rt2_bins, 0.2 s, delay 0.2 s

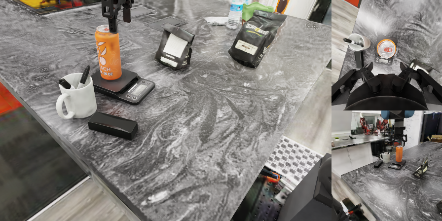R 652 36 202, 0 0 -100, 38 -92 0, 85. Camera 207 454 416, 42 -64 -65, -80 -59 6

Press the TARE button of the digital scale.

0 128 128 128 128 128 128 0
